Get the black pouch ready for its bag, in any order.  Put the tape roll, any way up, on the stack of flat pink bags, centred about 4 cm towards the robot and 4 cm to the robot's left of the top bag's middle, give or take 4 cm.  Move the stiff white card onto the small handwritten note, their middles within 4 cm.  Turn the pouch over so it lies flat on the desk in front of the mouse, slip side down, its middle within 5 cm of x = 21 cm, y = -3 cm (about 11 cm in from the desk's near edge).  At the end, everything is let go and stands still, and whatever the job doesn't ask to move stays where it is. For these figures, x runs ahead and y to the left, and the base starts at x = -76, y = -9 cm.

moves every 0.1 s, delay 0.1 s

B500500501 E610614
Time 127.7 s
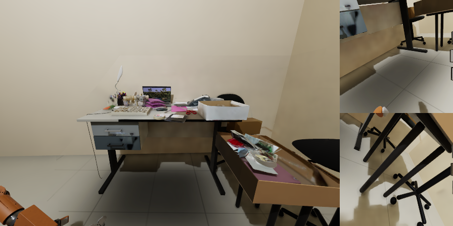C515 R610649320502561579414461533114e591647223 L393647342503535594595469508121e358632270 E505521

R498499503 L501501498 E610614
R499499503 L501501498 E567570
R500499502 E517518
hold
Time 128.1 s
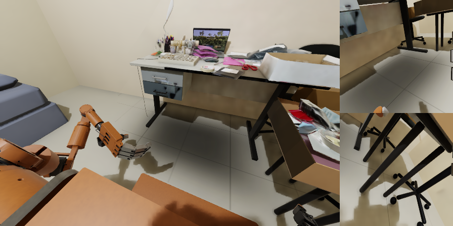C538 R632644270531561573432461562114e579642187 L438642370537535586591469473121e379627316 E522538

hold
R500493500e500493500 L500493500e500493500
R500486500e500486500 L500486500e500486500
R500482500e500482500 L500482500e500482500
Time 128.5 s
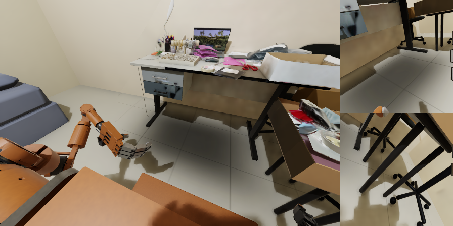C538 R632644270531561573432461562114e579642187 L438642370538535586591469473121e379627316 E522538

R500482501e500482500 L500482500e500482500
R500482500e500482500 L500482500e500482500
R500482500e500482500 L500482500e500482500
R500482500e500482500 L500482500e500482500
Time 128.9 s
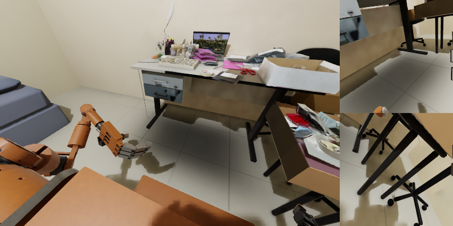C538 R632644270531561573432461562114e579642187 L438642370538535586591469473121e379627316 E522538

R500482500e500482500 L500482500e500482500
R500482500e500482500 L500482500e500482500
R500482500e500482500 L500482500e500482500
R500482500e500482500 L500482500e500482500
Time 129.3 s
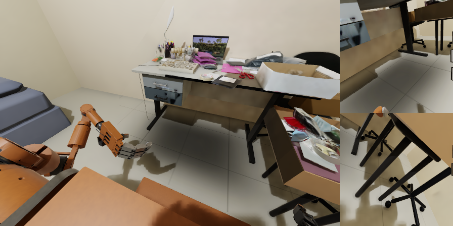C538 R632644270531561573432461562114e579642187 L438642370538535586591469473121e379627316 E522538

R500482500e500482500 L500482500e500483500
R500482500e500482500 L500483500e500483500
R500482500e500482500 L500483500e500482500
R500482500e500482500 L500482500e500482500
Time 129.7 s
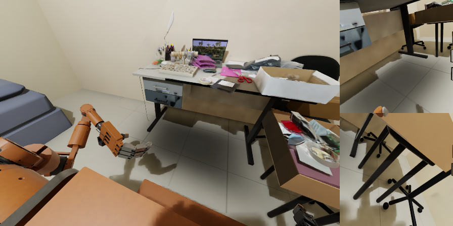C538 R632644270531561573432461562114e579642187 L438642370538535586591469473121e379627316 E522538

R500482500e500482500 L500482500e500482500
R500482500e500482500 L500482500e500482500
R500482500e500482500 L500482500e500482500
R500482500e500483500 L500482500e500483500
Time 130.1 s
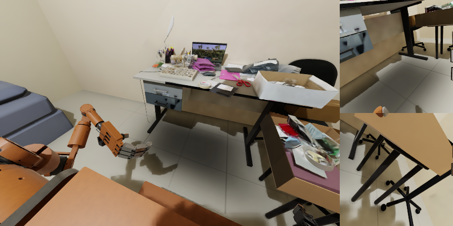C538 R632644270531561573432461562114e579642187 L438642370538535586591469473121e379627316 E522538

R500482500e500483500 L500482499e500483500
R500483500e500482501 L500482500e500482500
R500483500e500482501 L500482500e500482500
R500482500e500482500 L500482500e500482500
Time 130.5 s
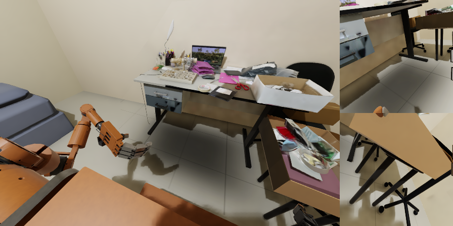C538 R632644270531561573432461562114e579642187 L438642370538535586591469473121e379627316 E522538

R500482500e500482500 L500483500e500482500
R500482500e500482500 L500482500e500482500
R500482500e500482500 L500482500e500482500
R500482500e500482500 L500482500e500482500
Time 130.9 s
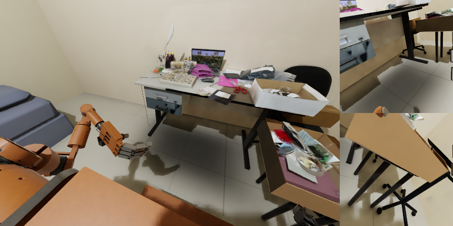C538 R632644270531561573432461562114e579642187 L438642370538535586591469473121e379627316 E522538

R500482500e500482500 L500482500e500482500
R500482500e500482500 L500482500e500482500
R500482500e500482500 L500482500e500482500
R500482500e500482500 L500482500e500482500
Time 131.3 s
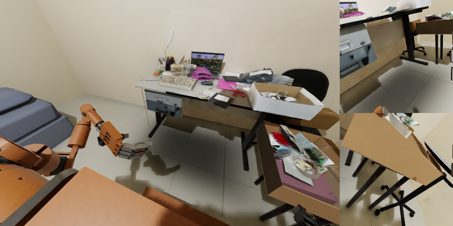C538 R632644270531561573432461562114e579642187 L438642370538535586591469473121e379627316 E522538

R500482500e500482500 L500482500e500482500
R500482500e500482500 L500482500e500482500
R500482500e500483500 L500482500e500482500
R500482500e500483500 L500483500e500483500
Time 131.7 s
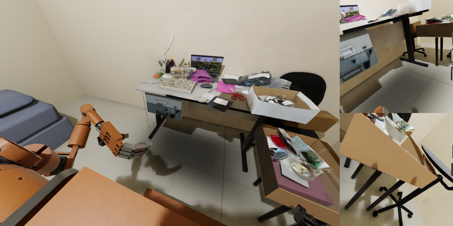C538 R632644270531561573432461562114e579642187 L438642370538535586591469473121e379627316 E522538

R500483500e500482500 L500483500e500482500
R500483501e500482501 L500482500e500482500
R500482500e500482500 L500481500e500482500
R500482500e500482500 L500482500e500482500
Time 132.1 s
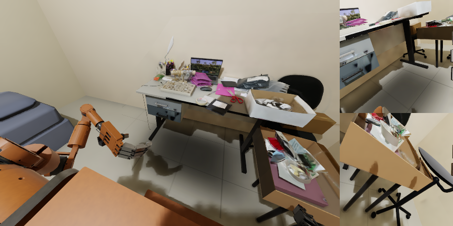C538 R632644270531561573432461562114e579642187 L438642370538535586591469473121e379627316 E522538

R500482500e500482500 L500482500e500482500
R500482500e500482500 L500482500e500482500
R500482500e500482500 L500482500e500482500
R500482500e500482500 L500482500e500482500
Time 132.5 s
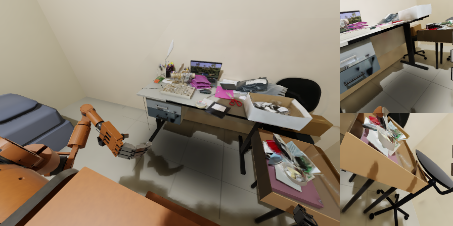C538 R632644270531561573432461562114e579642187 L438642370538535586591469473121e379627316 E522538

R500482500e500482500 L500482500e500482500
R500482500e500482500 L500482500e500482500
R500482500e500482500 L500482500e500482500
R500482500e500483500 L500482500e500482500
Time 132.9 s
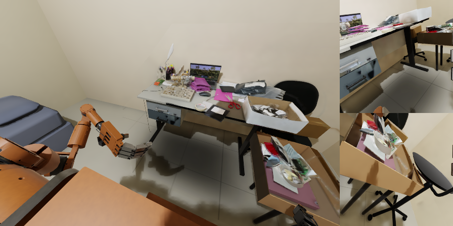C538 R632644270531561573432461562114e579642187 L438642370538535586591469473121e379627316 E522538

R500482500e500483500 L500482500e500482500
R500483500e500482500 L500482500e500482500
R500482500e500482500 L500482500e500482500
R500482500e500482500 L500483500e500482500
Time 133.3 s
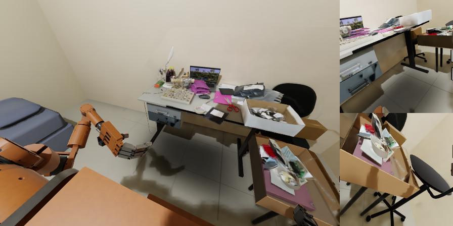C538 R632644270531561573432461562114e579642187 L438642370538535586591469473121e379627316 E522538

R500482500e500482500 L500482501e500482500
R500482500e500482500 L500482500e500482500
R500482500e500482500 L500482500e500482500
R500482500e500482500 L500482500e500482500
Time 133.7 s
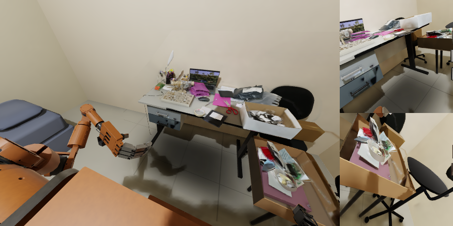C538 R632644270531561573432461562114e579642187 L438642370538535586591469473121e379627316 E522538

R500482500e500483500 L500482500e500482500
R500482500e500483500 L500482500e500483500
R500488500e500488500 L500489500e500488500
R500496500e500495500 L500496500e500495500
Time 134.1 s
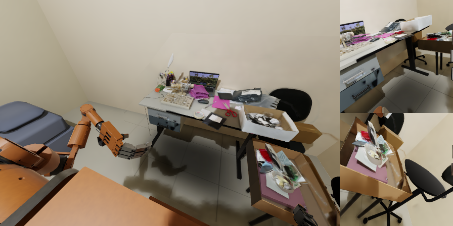C538 R632643270531561573432461562114e579643187 L438642370538535586591469473121e379627316 E522538

Re500498500 Le500499500
Re500498500 Le500499500
Re500498500 Le501499500
Re500498500 Le501499500
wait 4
L497498500498497499492
L495497500495494499492
L492494499491489497500e484500488
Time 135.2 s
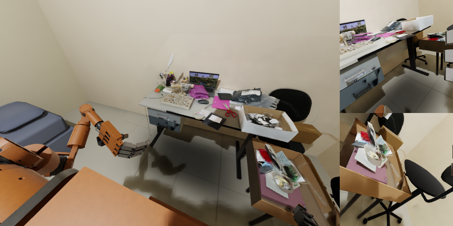C538 R632643270531561573432461562114e579642187 L437641370534538586592468478115e378627314 E522538

L489492499489485496500e479501482
L486492499487482495500
L485492498485480495500
L485490498485480495495
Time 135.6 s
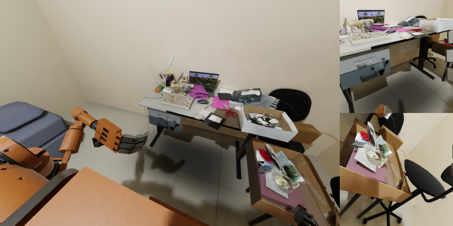C538 R632643270531561573432461562114e579642187 L431638369514554583592461510114e374629308 E522538

L484490499485480495500e495508477
L484491499485479494500e496508477
L485491499485479495500
L485491499485480495500
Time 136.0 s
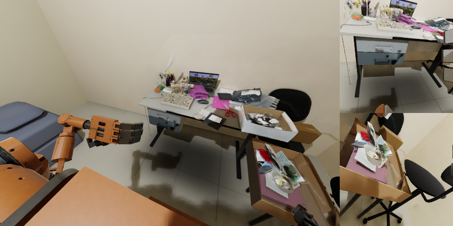C538 R632643270531561573432461562114e579642187 L424634369495572569580462546108e374633299 E522538

L484491499486480495500
L484491499485480495495
L484491499485479495495
L484491500486479495500
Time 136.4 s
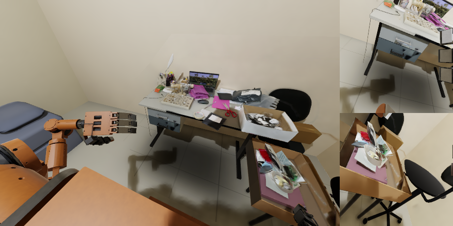C538 R632643270531561573432461562114e579642187 L418630368483586548559470575103e375636291 E522538

L484491500485479495500
L484491499485480495500e491500478
L483492500485480496500e486497477
L485493499487482497496
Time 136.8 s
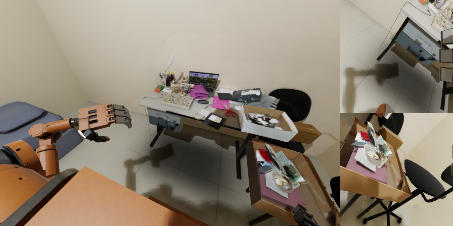C538 R632643270531561573432461562114e579642187 L411627367480596520532487594102e374637284 E522538

L487493500489484497500
L491495500492488498500
L493497501495492499500e487494488
L496499500497496499500e487494490
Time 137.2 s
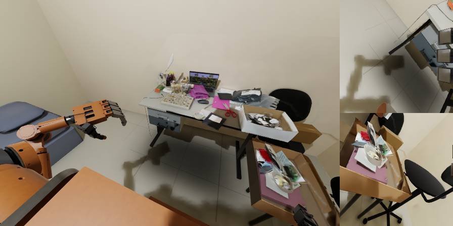C538 R632643270531561573432461562114e579642187 L407625367481598504514498599097e371637279 E522538

hold
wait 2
B505499495
B509498490
B514497485
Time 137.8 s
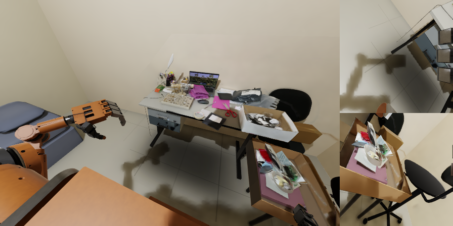C538 R632643270531561573432461562114e579642187 L406625368481598504513499599097e369636278 E522538

B518496483
B519495481
B520495480
B520495480
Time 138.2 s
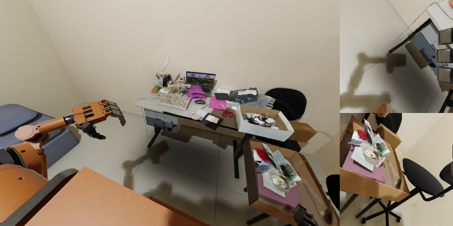C538 R632643270531561573432461562114e579642187 L406625368481598504513499599097e369636277 E522538

B520495479
B520495479
B519495479
B519495479
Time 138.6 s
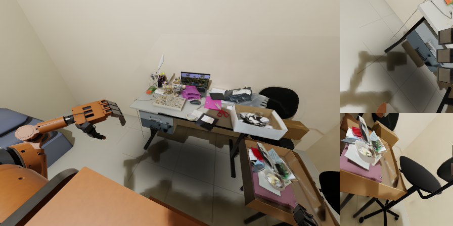C538 R632643270531561573432461562114e579642187 L406625368481598504513499599097e369636277 E522538

B519495479
B520495479
B520495479
B520495479
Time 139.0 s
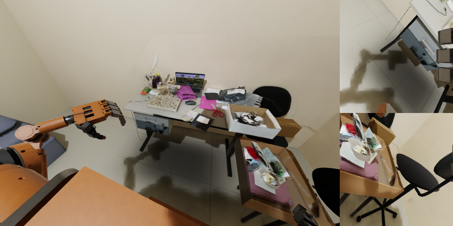C538 R632643270531561573432461562114e579642187 L406625368481598504513499599097e369636277 E522538

B520495480
B520495480
B519495480
B519495479
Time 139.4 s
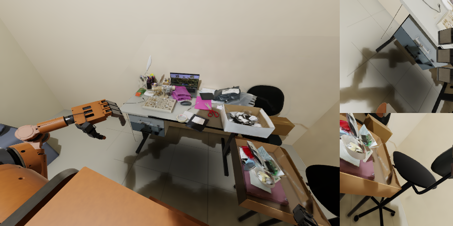C538 R632643270531561573432461562114e579642187 L406625368481598504513499599097e369636277 E522538

B519495479
B520495479
B520495479
B520495479
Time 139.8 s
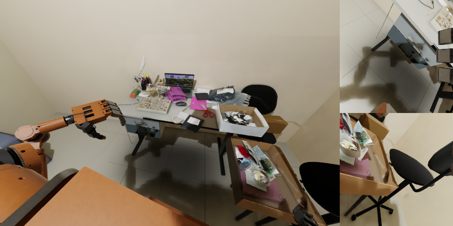C538 R632643270531561573432461562114e579642187 L406625368481598504513499599097e369636277 E522538

B520495479
B520495479
B520495479
B520495480
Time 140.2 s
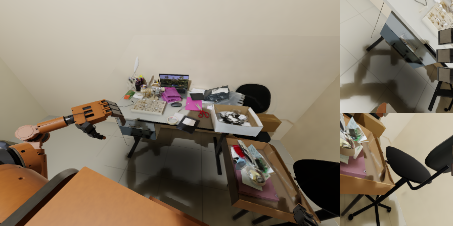C538 R632643270531561573432461562114e579642187 L406625368481598504513499599097e369636277 E522538

B519495479
B519496479
B519496480
B519496479
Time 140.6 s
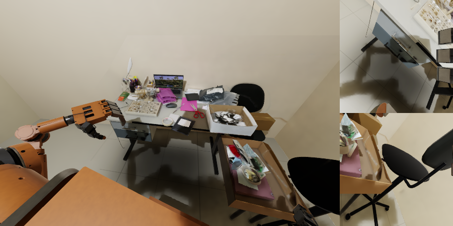C538 R632643270531561573432461562114e579642187 L406625368481598504513499599097e369636277 E522538

B520495479
B520495479
B520495479
B520495479
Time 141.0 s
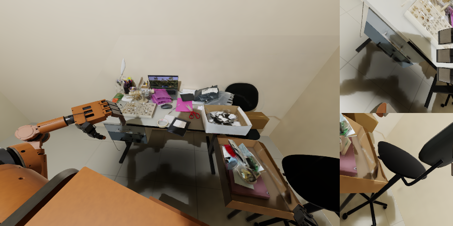C538 R632643270531561573432461562114e579642187 L406625368481598504513499599097e369636277 E522538

B520495480
B520496480
B520496479
B520496479
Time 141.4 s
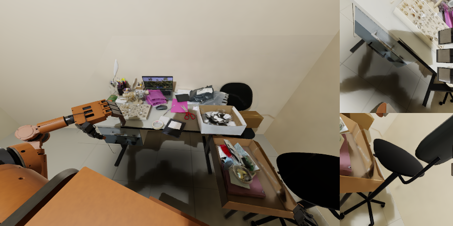C538 R632643270531561573432461562114e579642187 L406625368481598504513499599097e369636277 E522538

B520495479
B519495479
B519495479
B519495480
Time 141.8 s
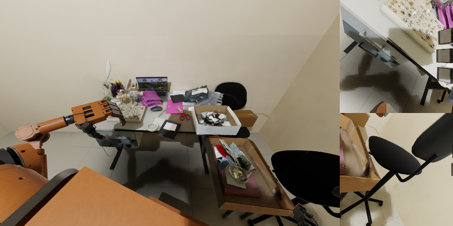C538 R632643270531561573432461562114e579642187 L406625368481598504513499599097e369636277 E522538

B520496480
B520496479
B520496479
B520496479
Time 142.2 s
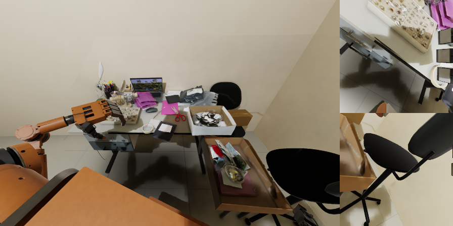C538 R632643270531561573432461562114e579642187 L406625368481598504513499599097e369636277 E522538

B520495479
B520495479
B520495479
B520496479
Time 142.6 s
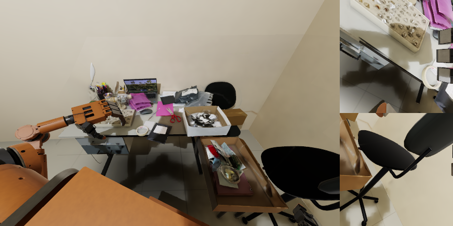C538 R632643270531561573432461562114e579642187 L406625368481598504513499599097e369636277 E522538

B520496480
B520496480
B520496480
B519495479
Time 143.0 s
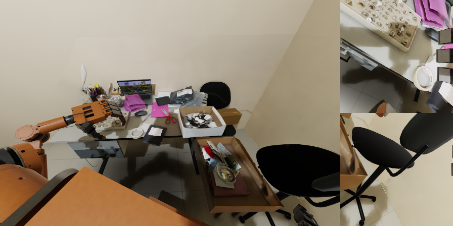C538 R632643270531561573432461562114e579642187 L406625368481598504513499599097e369636277 E522538

B519495479
B519495479
B520496479
B520496479
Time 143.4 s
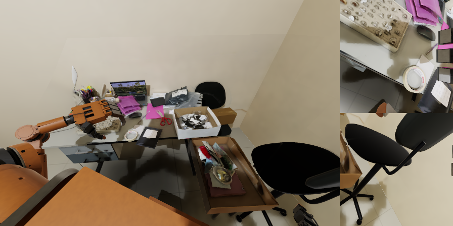C538 R632643270531561573432461562114e579642187 L406625368481598504513499599097e369636277 E522538

B520496479
B520496479
B520496479
B520496480
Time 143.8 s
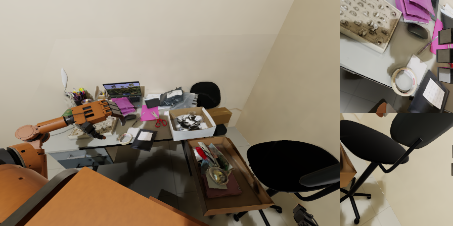C538 R632643270531561573432461562114e579642187 L406625368481598504513499599097e369636277 E522538

B520496480
B520496479
B515497485
B510498490
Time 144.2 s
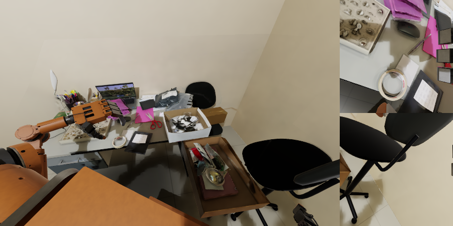C538 R632643270531561573432461562114e578642186 L406625368481598504513499599097e368636276 E522538

B505499494
hold
hold
hold
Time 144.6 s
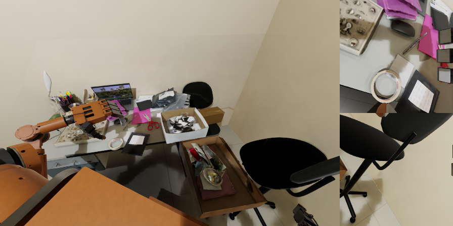C538 R632643270531561573432461562114e579642187 L406625368481598504513499599097e369636277 E522538

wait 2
L499507500
L497515500501499501500
L495526499502499502500
L493535499502498502500e506502473
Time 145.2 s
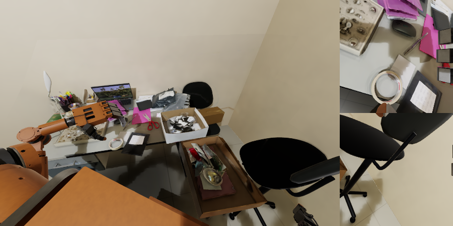C538 R632643270531561573432461562114e579642187 L405630368479597506512496599097e371637273 E522538

L493537498501498502500e504500472
L493536498501498502500
L496527499
L497518499501499500500
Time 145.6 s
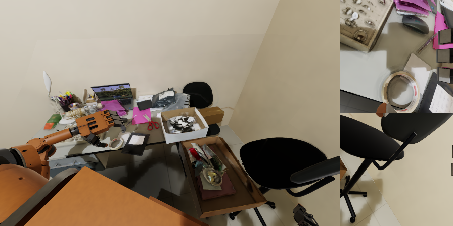C538 R632643270531561573432461562114e579642187 L402645368476597507509495599097e374637265 E522538

L498508499e496497490
L500502499e492496492
hold
hold
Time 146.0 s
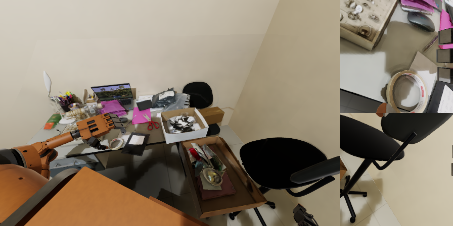C538 R632643270531561573432461562114e579642187 L402647367476597508509494599097e374637262 E522538

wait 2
L500508501
L500515501
L500516500
L500515500e496497493
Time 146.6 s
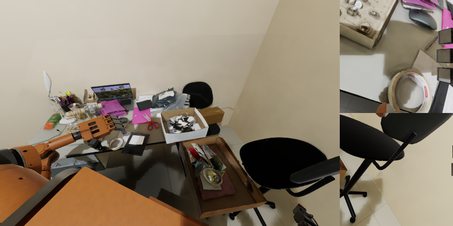C538 R632643270531561573432461562114e579642187 L402651368475597509509493599097e374637262 E522538

L500508500499499500471e494496494
L500502499499499500471
hold
hold
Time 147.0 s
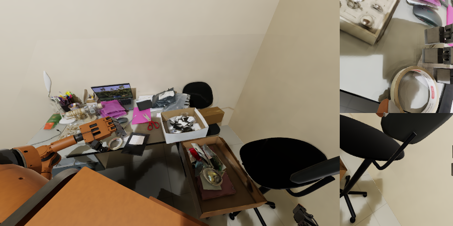C538 R632643270531561573432461562114e579642187 L402654368475597508508494599067e374637260 E522538

hold
hold
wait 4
L500489501
L500479501
